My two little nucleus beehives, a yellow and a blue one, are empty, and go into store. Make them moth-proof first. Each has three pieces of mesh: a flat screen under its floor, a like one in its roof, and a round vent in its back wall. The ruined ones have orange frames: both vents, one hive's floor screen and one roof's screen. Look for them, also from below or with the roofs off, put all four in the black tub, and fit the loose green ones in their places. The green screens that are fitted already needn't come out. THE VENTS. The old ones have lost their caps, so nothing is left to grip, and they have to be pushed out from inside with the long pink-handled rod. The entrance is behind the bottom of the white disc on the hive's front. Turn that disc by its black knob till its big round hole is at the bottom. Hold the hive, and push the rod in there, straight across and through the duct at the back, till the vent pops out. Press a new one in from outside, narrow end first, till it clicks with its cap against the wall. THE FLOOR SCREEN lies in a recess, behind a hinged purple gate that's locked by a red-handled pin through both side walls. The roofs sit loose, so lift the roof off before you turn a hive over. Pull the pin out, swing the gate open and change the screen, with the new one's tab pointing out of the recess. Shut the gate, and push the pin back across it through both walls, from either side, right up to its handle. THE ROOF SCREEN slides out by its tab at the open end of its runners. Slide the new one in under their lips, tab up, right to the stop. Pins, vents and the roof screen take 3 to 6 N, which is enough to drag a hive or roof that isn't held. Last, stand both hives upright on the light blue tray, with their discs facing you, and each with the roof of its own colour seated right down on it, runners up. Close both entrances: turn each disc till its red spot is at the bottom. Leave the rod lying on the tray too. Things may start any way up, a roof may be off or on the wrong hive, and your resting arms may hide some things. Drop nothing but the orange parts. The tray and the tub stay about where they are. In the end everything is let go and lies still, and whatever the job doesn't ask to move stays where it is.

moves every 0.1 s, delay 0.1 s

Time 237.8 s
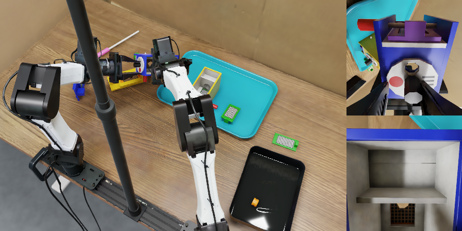C557 R482734457477567571498572431070 L469725446589534531503429570035

R503505499 L497502508501496503500
R503505499 L491497506503496502500
R502504499 L486492504504497502500
R503505498 L481482504506498501500
R504504499 L478472508508498500500
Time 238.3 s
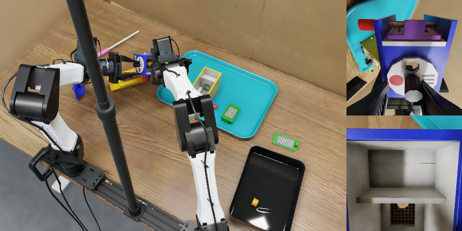C557 R481734457476567570498572431070 L468725446588536532504429570035

R505505499 L472472509510499500500
R505505499 L467474509512501500500
R504505499 L463486514514504502500
R504504499 L462494520516506504500
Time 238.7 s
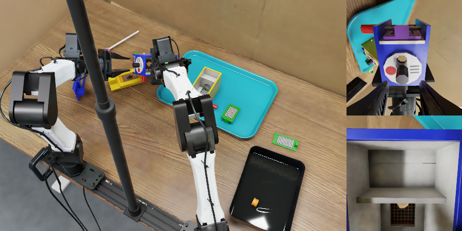C557 R481734457475567570498572431070 L457721446586536535504426568035

R503504499 L473496520515506503500
R502504499 L473500524519507505500
R501504498 L471500527522509506500
R501504498 L473499526520507505500
